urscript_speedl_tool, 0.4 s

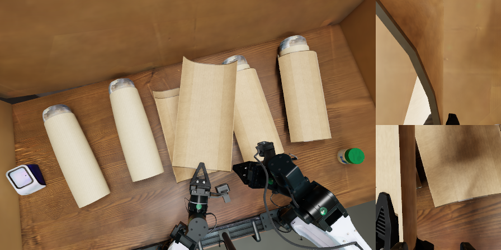R 160 744 -18, -61 76 23, 77 64 -7, 30. L 44 797 -14, 10 1 100, 1 100 -1, 2. Camera 1034, 0 99 16, 100 0 0

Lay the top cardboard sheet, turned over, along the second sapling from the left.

speedl(in_tool([0.021, 0.042, 0.059, -0.15, -0.25, -0.37]), a=5) # right
rq_move(180) # right
speedl(in_tool([-0.138, -0.031, -0.046, 0.11, -0.27, -0.38]), a=5) # left
rq_move(255) # left
